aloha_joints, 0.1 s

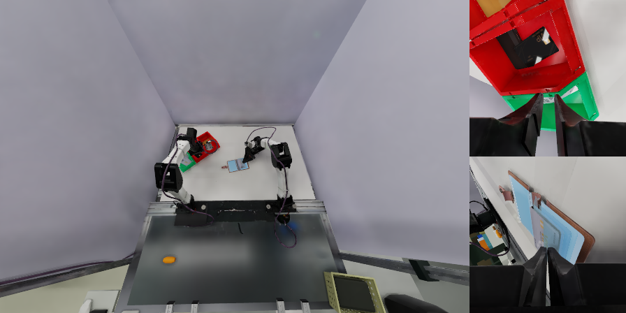R joints 14 133 93 -47 -54 3, 350 -69 26, -18 79 -58, 13 -57 -81, 0. L joints -5 95 77 -52 2 69, 371 304 129, 33 -6 -94, -91 -28 -31, 16. Camera -162 13 954, 51 -1 -86, -1 -100 0
[-0.088, 1.664, 1.346, -0.905, 0.036, 1.211, 0.18, 0.249, 2.326, 1.626, -0.828, -0.943, 0.047, 0.00]

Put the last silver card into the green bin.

[-0.143, 1.620, 1.308, -0.788, 0.144, 0.895, 0.18, 0.253, 2.354, 1.597, -0.800, -0.860, 0.032, 0.00]
